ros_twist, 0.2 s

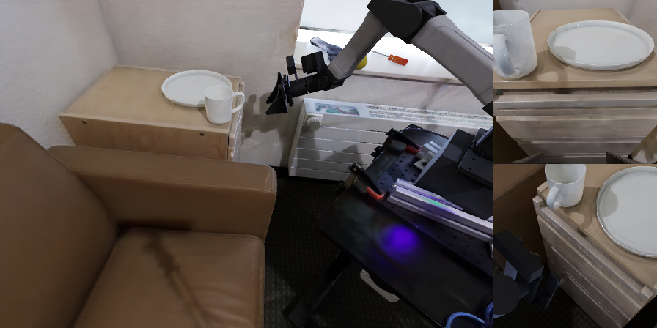R 580 12 -5, 69 61 -39, 65 -76 -2, 74. Camera 111 636 474, 47 -52 -71, -70 -71 6

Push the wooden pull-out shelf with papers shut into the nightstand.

finished: true
